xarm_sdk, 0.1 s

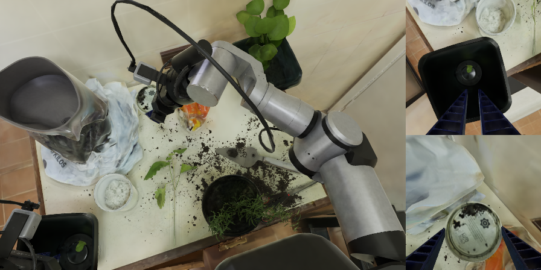R 561 51 101, 37 53 -76, 82 -58 0, 91. L 238 332 195, 24 -13 -96, -47 -88 0, 20. Camera 179 33 840, 31 -10 -95, -31 -95 0
right.set_servo_cartesian([561.0, 51.5, 101.2, -179.6, -40.2, 54.5])
right.set_gripper_position(746)
left.set_servo_cartesian([238.4, 332.2, 195.5, -179.8, -16.0, -28.3])
left.set_gripper_position(164)

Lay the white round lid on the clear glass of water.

right.set_servo_cartesian([561.0, 51.5, 101.1, -179.7, -40.1, 54.5])
right.set_gripper_position(850)
left.set_servo_cartesian([238.4, 332.0, 195.3, -179.8, -16.0, -28.3])
left.set_gripper_position(170)
